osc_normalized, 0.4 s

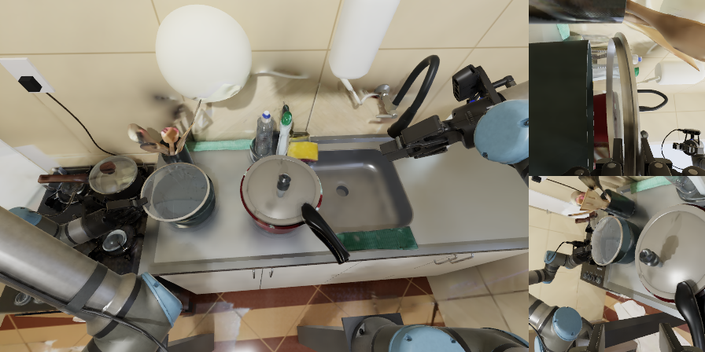R 361 -282 471, 10 75 -66, 17 -66 -73, 47. L 445 337 133, 37 -92 12, -4 11 99, 16. Camera 88 4 862, 51 -7 -86, -8 -100 3

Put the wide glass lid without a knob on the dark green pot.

[0.000, 0.000, 0.000, 0.000, 0.000, 0.000, -0.09, 0.001, 0.002, -0.105, 0.000, 0.000, 0.000, 0.99]
